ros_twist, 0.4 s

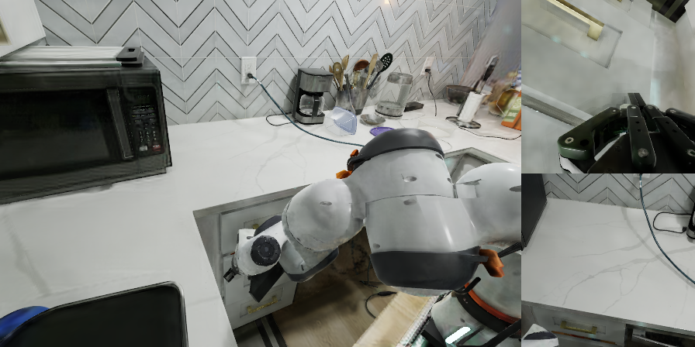R 553 283 -275, 52 -13 -84, -16 96 -24, 3. Camera 87 610 477, 63 -56 -54, -63 -78 6

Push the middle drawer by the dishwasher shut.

twist: {linear: {x: 0.030, y: -0.007, z: -0.001}, angular: {x: 0.00, y: 0.00, z: 0.00}}
gripper: {position: 0.004}
